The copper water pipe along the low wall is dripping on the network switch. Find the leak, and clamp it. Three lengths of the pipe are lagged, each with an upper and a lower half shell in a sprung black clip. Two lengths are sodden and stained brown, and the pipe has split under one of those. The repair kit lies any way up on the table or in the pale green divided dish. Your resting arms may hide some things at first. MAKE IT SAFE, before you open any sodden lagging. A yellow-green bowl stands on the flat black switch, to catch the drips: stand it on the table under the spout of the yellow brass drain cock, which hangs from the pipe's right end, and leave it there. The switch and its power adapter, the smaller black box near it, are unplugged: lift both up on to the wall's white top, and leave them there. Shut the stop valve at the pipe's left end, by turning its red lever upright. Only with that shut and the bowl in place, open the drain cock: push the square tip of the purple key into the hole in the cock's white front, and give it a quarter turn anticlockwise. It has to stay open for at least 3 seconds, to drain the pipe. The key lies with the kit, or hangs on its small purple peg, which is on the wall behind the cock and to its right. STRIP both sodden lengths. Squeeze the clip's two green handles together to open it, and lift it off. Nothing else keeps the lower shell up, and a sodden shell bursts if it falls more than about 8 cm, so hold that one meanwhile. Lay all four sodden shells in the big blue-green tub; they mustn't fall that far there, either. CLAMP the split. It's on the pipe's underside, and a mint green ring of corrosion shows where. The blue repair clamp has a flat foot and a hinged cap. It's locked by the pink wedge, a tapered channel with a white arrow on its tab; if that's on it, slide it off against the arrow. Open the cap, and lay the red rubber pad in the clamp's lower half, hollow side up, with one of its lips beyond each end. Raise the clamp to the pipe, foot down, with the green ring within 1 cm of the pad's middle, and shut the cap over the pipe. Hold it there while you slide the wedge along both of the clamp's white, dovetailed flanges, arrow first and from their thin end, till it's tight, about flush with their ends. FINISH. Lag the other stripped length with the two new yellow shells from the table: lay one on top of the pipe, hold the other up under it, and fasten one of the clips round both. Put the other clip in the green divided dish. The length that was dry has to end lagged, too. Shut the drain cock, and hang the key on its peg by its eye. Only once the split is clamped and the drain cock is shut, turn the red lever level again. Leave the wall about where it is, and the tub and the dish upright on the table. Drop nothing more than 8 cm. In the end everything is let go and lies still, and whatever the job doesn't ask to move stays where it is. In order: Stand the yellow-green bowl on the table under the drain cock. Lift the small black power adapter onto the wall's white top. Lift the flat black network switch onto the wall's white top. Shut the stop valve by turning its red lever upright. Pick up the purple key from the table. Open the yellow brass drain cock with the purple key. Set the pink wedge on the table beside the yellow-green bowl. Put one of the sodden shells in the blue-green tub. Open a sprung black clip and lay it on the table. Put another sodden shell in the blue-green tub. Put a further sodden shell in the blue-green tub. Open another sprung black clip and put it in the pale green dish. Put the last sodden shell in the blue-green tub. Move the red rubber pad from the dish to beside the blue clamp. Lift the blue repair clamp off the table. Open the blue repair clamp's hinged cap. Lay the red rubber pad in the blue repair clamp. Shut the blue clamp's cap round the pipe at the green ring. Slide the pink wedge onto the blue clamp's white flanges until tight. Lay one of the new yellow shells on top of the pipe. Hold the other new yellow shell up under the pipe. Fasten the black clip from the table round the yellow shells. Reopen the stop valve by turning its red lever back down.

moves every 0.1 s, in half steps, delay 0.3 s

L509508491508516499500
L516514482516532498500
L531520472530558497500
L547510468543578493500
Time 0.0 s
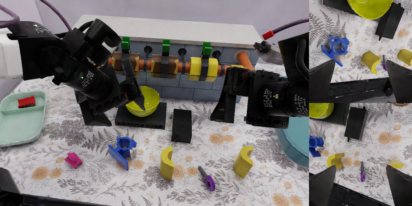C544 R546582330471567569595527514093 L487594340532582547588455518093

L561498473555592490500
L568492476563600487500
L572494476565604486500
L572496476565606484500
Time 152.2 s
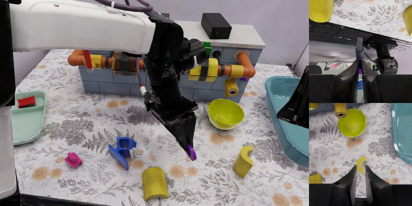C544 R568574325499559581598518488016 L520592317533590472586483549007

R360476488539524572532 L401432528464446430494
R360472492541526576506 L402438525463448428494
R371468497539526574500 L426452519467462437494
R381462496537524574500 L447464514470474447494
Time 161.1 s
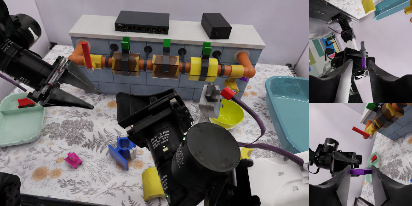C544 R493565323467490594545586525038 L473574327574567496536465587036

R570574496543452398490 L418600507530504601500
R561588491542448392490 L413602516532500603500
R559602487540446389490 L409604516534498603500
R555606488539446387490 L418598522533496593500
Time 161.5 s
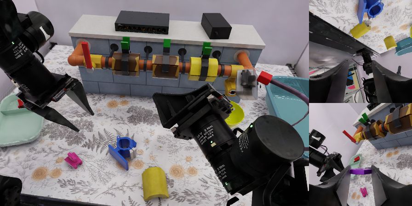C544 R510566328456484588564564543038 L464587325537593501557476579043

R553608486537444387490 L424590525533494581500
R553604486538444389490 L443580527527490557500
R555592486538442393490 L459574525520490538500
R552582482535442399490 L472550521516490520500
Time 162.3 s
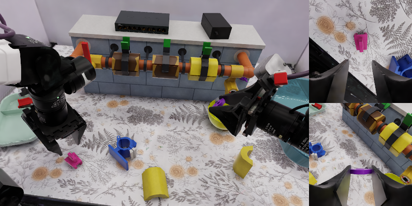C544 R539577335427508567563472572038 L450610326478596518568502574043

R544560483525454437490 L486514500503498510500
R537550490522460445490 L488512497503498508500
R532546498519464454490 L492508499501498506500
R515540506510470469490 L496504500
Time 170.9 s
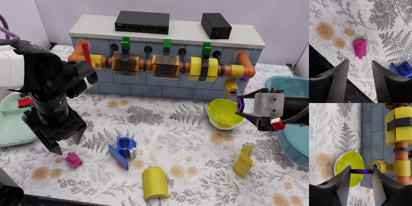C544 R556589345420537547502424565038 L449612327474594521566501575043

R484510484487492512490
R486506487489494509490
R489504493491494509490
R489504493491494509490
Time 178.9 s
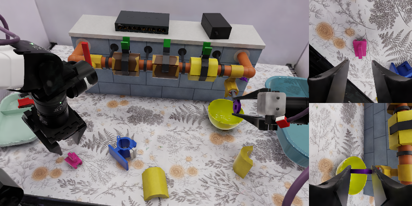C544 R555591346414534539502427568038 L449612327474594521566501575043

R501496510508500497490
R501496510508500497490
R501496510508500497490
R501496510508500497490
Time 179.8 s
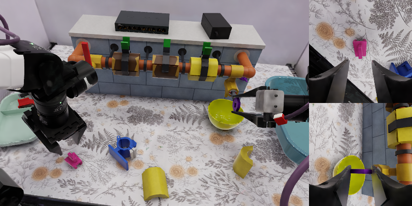C544 R555591348415534540502427568038 L449612327474594521566501575043

R500496502
R500496502
R500496502
R500496502
R500496502
R500496502
R500496502
R498496498500500496490
R497498494495502493490
R497500492492502479490
R497500490490502467490
R499502490488502451490
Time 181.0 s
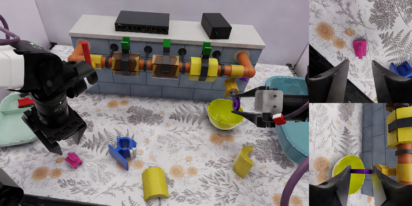C544 R555591348415534540502426567038 L449612327474594521566501575043

R502506486489500441490
R504512485488498433490
R506518485488498429490
R508518483490496427490 L496518500500494500500
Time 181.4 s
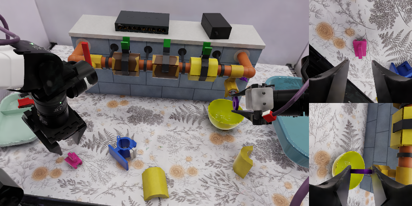C544 R555592349422549540491428569038 L449612327474594521566501575043

R510518483489496425490 L494538501502488500500
R512516483487496425490 L494550499500488500500
R514516482487496425490 L494558499500488500500
R514514482487496425490 L498552504504492498500
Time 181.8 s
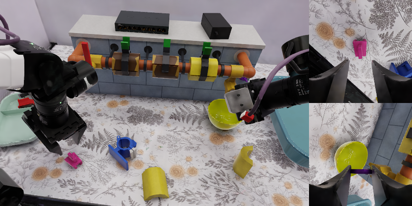C544 R555593349440570539471436571038 L449612327474594521566501575043

R516514482489496423490 L501550508506492497500
R518512484489498423490 L503536508506494497500
R518510484489498423490 L505522507504496498500
R518508484487500423490 L505510507504496498500
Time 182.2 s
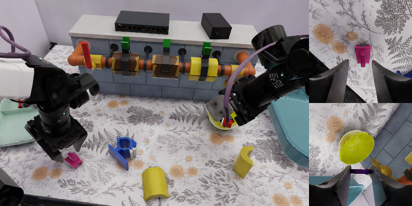C544 R556594349468587536450452572038 L448619326473594518565504576043

R520508484489500421490 L500508502
R520506486489498421490 L500508500
R522504485489498419490 L498508498
R519502490492498428490 L498508498
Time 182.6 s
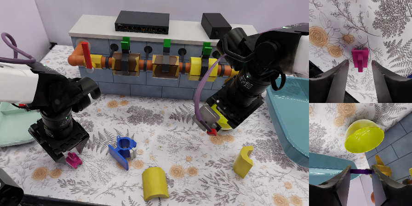C544 R557594349504594533435477573038 L449622327474594520564502577043

R515502492495498436490 L498508498
R513500492495496454490 L498506498
R513500492496496466490
R511500493495496476490
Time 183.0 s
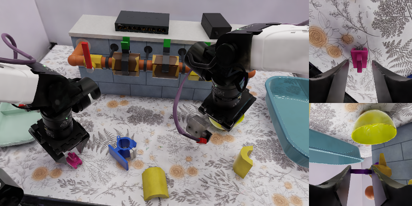C544 R557595349533589531432500573038 L449622327474594520564501577043

R509500493494494481490
R509500493494494481490
R509502493494494481490
R509500493494496481490
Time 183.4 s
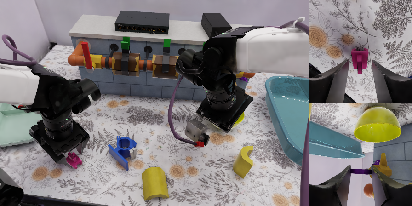C544 R558595349540586531432505574038 L449623327474594520563501578043

R509500493494496487490
R507500493495498491490
R505500493
R505500493
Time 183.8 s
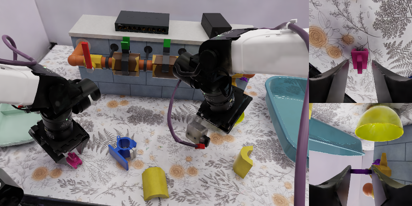C544 R558595349545584531432510572038 L449623327474594520563501578043

R505500493
R505500493
R505502493
R505502493
R505502493
R505502493
R505500493
R505502493 L498500498500500500460
R504502496 L498500498500500500460
R504502496 L500500500500500500469
R504502496 L500500500500500500493
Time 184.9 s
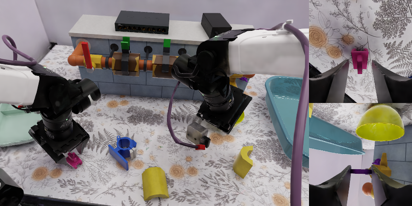C544 R558595349546583531432511572038 L449623327474594520563501578043

R504502496 L500500500500500500493
R504502496 L500500500500500500493
R504502496
R502502496
R504502496
R502502496
R504502496
R504502496
R502502496
R502502496
R502502496
R502502496
R502502496
R502502496
R502502496
L502474504502500500493
R502502498 L507448507504500498493
L507432507506500497493
L509422507507500495493
L504430500
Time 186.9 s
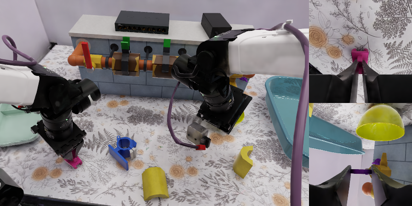C544 R558594349546583531431511572038 L449623327473594520563502578008

L499438492
L503442492500504500493
L507442491
L513444492502510500493
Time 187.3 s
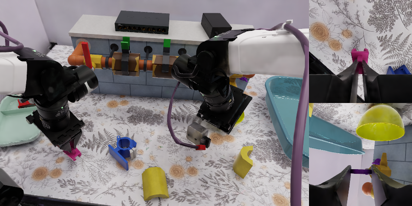C544 R558594349546583531431512572038 L450615328475594522563498578008

L519448492502514500493
L527452491502520500493
L531456492502526500493
L544462495504534498493
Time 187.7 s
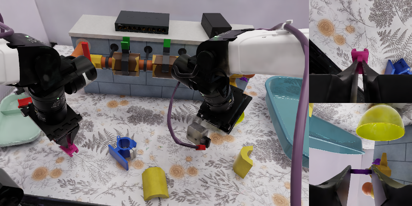C544 R558594349546583531431512572038 L450608327475594521564500576008

L550466498504538496493
L556472500504542496493
L560474499503542494493
R503506494500502518490 L562476497501544494493
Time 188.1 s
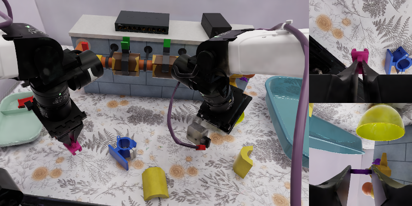C544 R558594349547583531431512572038 L454603326478594525573499568008

R505512489500502536490 L562476499501544494493
R501512492502502554490 L566476500503544492493
R495510493502502570490 L569476502503546492493
R489508493501504578490 L573478502503548492493
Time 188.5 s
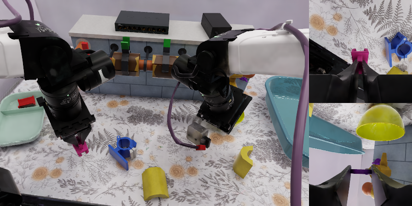C544 R558594349546583532431511571038 L460601324482594528585500553008

R486508504505508582490 L575478505503550490493
R485506508506510584490 L577480505503552490493
R485504508506512584490 L577480505503552490493
R485502508506512584490 L579480507503552490493
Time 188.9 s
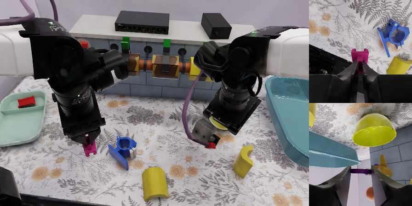C544 R558595347520592532427492568038 L467600324487594531594501535008

R485498508505512582490 L581480507503552490493
R485496506505512582490 L582480509503552488493
R487494506503512582490 L581480507505554487493
R489492505503512582490 L583480507505554487493
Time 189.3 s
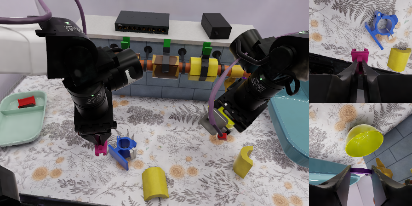C544 R557595347490594533434469568038 L473600324493594532599502516008

R489490505503512582490 L583480505505554487493
R491488505501510580490 L585480506503554488493
R493488505501510580490 L585478506502554486493
R494490505497510581490 L585478504503554488493
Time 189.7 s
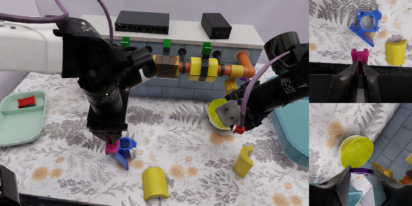C544 R555594347454581535452444567038 L481600325501595532600502491008

R496492502497510581490 L585480502503556488493
R498490502495510579490 L572490500503552492493
R498490502493510575490 L560500499501550494493
R501482508491508563490 L548498498501536494493
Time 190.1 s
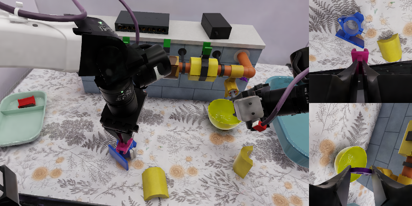C544 R554594347428559537475429566038 L488600326508595531595502470008

R502474514492508553490 L542490499501526490493
R503478512490508537490 L540484497503516488493
R507482511493508525490 L538480498502512486493
R507486511494508515490 L538480498502510486493
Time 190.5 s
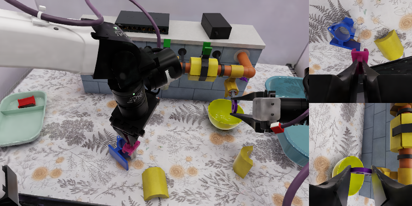C544 R554592347414533538499423564038 L492602326510596528588504453008

R509488511495508511490 L538480498502508486493
R509488511497508508490 L534482500502508486493
R511490511499506506490 L524486501501504490493
R509490511499506506490 L510494501
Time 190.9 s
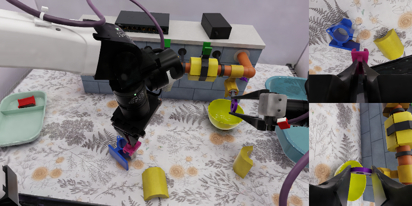C544 R553592347411526538508426567037 L493602326512595527586504450008

R507490511500506504490 L504496500
R507492509
R507492509
R507494509
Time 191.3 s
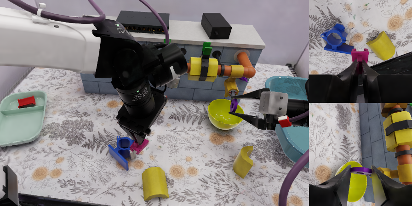C544 R553591347411524538510427568037 L497600326518595528585500447008

R507494509504504496490
R507496509506502495490
R507496509506502495490
R507496509506502495490
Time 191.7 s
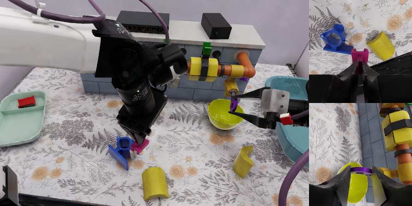C544 R553591347410522539512429569037 L497600326518595527585499447008

R507496509506502495490
R507494507506502495490
R505494507
R505494507
R505494507
R505494507
R505494506
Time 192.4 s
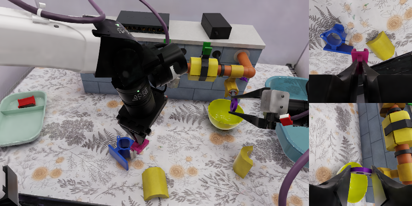C544 R553591347410522539512428569037 L497600326518595527585499447008

R503494506
R503494506
R503494506
R503494506
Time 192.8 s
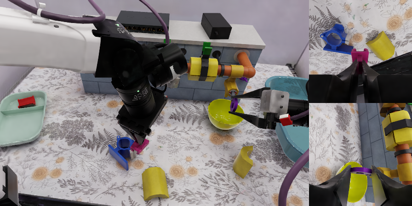C544 R553591348411523539512428569037 L497600326518595527585499447008

R503494506
R503494506
R503494506
R502494504
R503494506
R502494504
R502494504
R500494502504500496490
R498492500503502492490
R498494496503502490490
R497498494504500485490
R494504479503498488490
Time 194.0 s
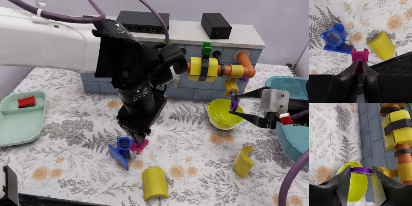C544 R554591348411523539512429569037 L497600325518595527585499447008

R489510461501496490490
R486508445499494494490
R480506430498492498490
R479500424497492510490
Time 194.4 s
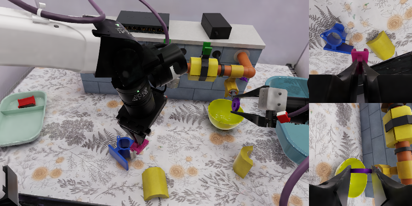C544 R555591348414529542510429569038 L497600326518595527585499447008

R480494418493494525490
R489496423483502544490
R493508436470506558490
R491532439452508572490
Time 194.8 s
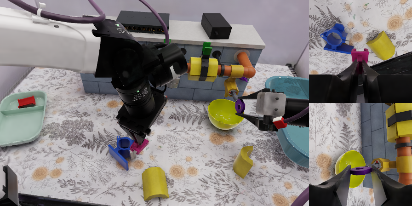C544 R558590345419534548508425566038 L497600326517595527585500447008

R491534443446510577490
R493528455447514581490
R496524464449516580490
R497522476447518581490 L514502502500514500493
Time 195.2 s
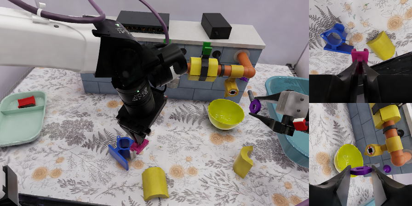C544 R565587343424522561531430564038 L497600326517595527585500447008

R498520484445518581490 L531502505502528500493
R501514494445520581490 L547506505502542500493
R508514501445524579490 L559514503500552500493
R511518507443528579490 L565520503498558500493
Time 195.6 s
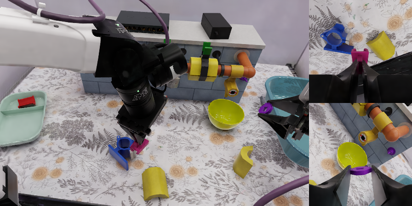C544 R572587343432508573563454563038 L497599326518594528584500446008

R512518513443532579490 L567520502498560498493
R505526522440530577490 L569516504498562496493
R499528530442528575490 L569516502498564496493
R492536535444526571490 L566518500496564498493
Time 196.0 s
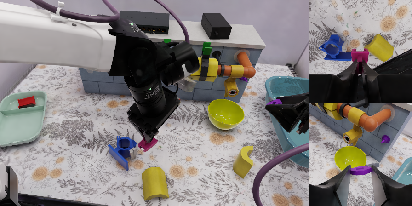C544 R578585346443502582581484556038 L502600327521594525574501433008

R484548536444524569490 L564520499496564498493
R478552539445524567490 L562522495494564501493
R479552545447524564490 L556522494494564501493
R475552549449524562490 L558522497494564501493
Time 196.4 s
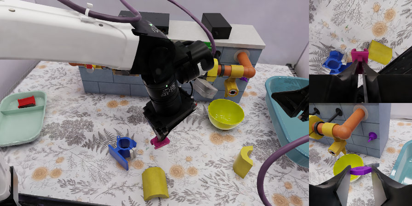C544 R585583354462504593591523536038 L512601329527595518552502415008

R472554552450522558490 L556524498494564503493
R465548548459514547490 L559526505492564503493
R459542545470508536490 L557530509492564503493
R450544542477500527490 L558532513492564503493
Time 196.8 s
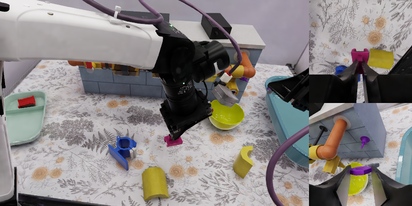C544 R587584363476512596585550515038 L520602330531595511528502404008

R442546541480496520490 L556534516490562503493
R437558531482490516490 L554534516490560503493
R436566521481488512490 L550536516490558503493
R444554504485486510490 L540536514488552503493
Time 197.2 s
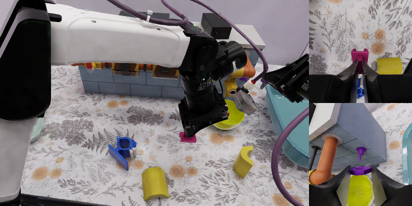C544 R587585372484517597579561502038 L529604333532595503505502400008

R449538496489486509490 L535534510488548503493
R454520489493486507490 L527538507488544503493
R452514487495484507490 L523542505489540505493
R452518485495484507490 L514558500488530503493
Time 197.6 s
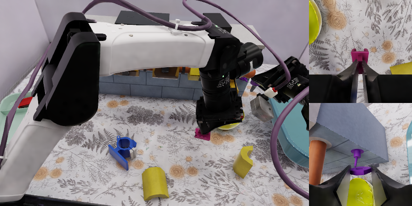C544 R584593379485524596576565496038 L541607337532595495477502403008

R450520484493482507490 L510570501490520501493
R456520485493484505490 L498560496490512501493
R468522486493488505490 L502546498490508499493
R482522486494492503490 L506528501491506495493
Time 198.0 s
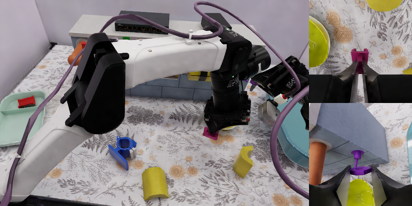C544 R583592379485524596576565496038 L546610339530595490462503407007

R490522487494496503490 L506522501491506495493
R495522489494498503490 L504522500492504497493
R499516492 L502522498492504497493
R500508498 L500522498492504499493
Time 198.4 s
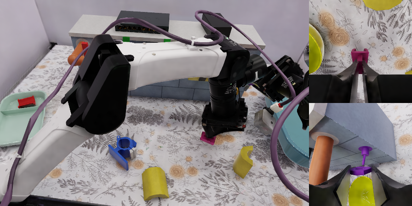C544 R579592379480523595575566500038 L546614339528595489460501408007

L498520498492502501493
L500512498
L500508498
hold
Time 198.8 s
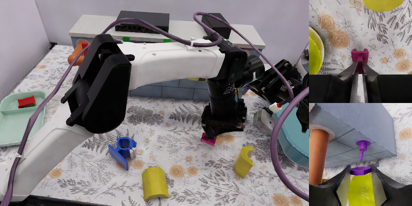C544 R578595377478526594574567499038 L546616339530594486459500409008

L502494500
L500494500
L502494500
L502494500
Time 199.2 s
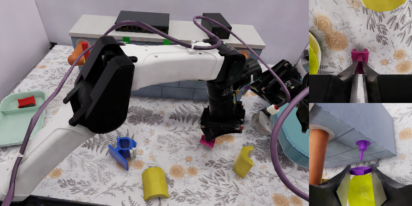C544 R578595377478526594574567499038 L546618339529594484458498409008

L500494500
L500494500
hold
hold
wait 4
